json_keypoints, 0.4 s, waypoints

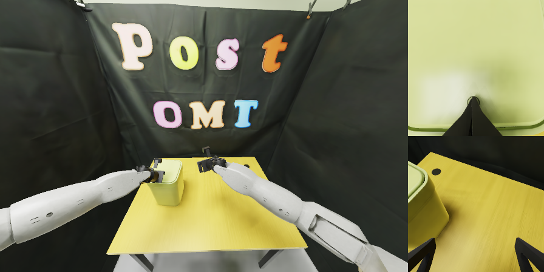R 701 48 370, 71 34 -62, 43 -90 0, 88. L 642 335 305, 58 -6 -81, -9 -100 1, 0. Base. Camera 151 58 914, 86 0 -52, 0 -100 1
{"right": {"points": [616.0, 6.9, 444.4, 677.8, 96.6, 370.5, 724.4, -1.2, 370.2]}, "left": {"points": [572.7, 342.4, 402.3, 641.6, 325.4, 305.0, 643.4, 345.3, 304.8]}, "base": [0.0, 0.0, 0.000]}

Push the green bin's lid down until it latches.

{"right": {"points": [613.6, 9.5, 440.9, 675.4, 99.2, 366.9, 721.9, 1.5, 366.5]}, "left": {"points": [570.8, 344.4, 394.4, 638.1, 328.1, 295.9, 640.0, 348.0, 295.9]}, "base": [0.0, 0.0, 0.001]}
